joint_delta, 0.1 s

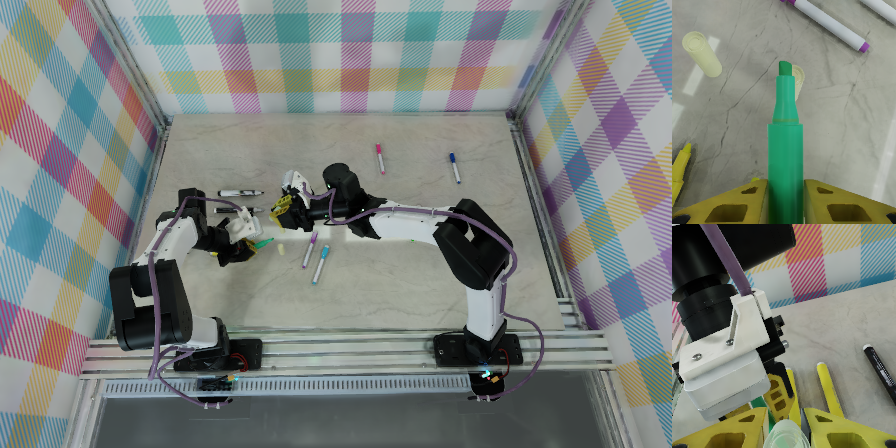R joints 49 111 71 23 -38 2, 283 163 186, 4 97 -25, 97 -10 -21, 13. L joints 8 79 43 -45 38 73, 248 236 78, 20 -59 -78, -93 -35 3, 14. Camera -188 32 982, 48 -1 -88, -2 -100 0

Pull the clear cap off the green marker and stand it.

R540519523390597461487 L533542544388436660486
